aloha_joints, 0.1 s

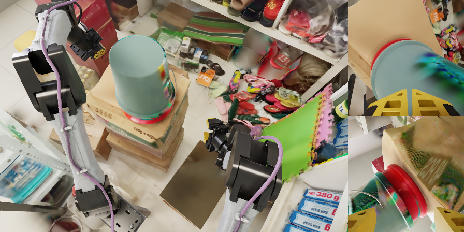R joints 16 148 63 44 -36 83, 432 72 -105, 41 74 -53, -54 -27 -80, 51. L joints 51 138 124 -60 18 -25, 374 538 76, 39 0 -92, 88 -28 38, 0. Camera 89 -9 702, 34 25 -91, 59 -81 0
[0.884, 2.411, 2.157, -1.052, 0.312, -0.440, 0.00, 0.284, 2.576, 1.096, 0.764, -0.635, 1.444, 0.55]

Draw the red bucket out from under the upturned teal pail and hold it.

[0.909, 2.478, 2.163, -1.005, 0.436, -0.466, 0.00, 0.321, 2.728, 1.162, 1.046, -0.646, 1.586, 0.54]
